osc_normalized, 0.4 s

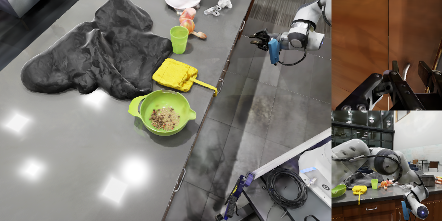R 703 -265 -76, 84 31 -45, 37 28 89, 32. Camera 55 621 763, 46 -23 -86, -46 -89 -1

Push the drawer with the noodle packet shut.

[0.003, 0.001, 0.005, -0.006, -0.001, -0.003, 0.23]
